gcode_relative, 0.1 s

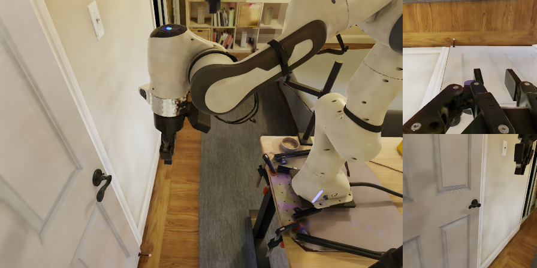R 526 96 350, 10 4 -99, 5 100 4, 33. Camera 434 540 859, 0 -72 -69, -100 0 0

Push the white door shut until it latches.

G91 G1 X9.5 Y-2.7 Z-5.2 A-0.2 B-1.4 C0.3 S19.2
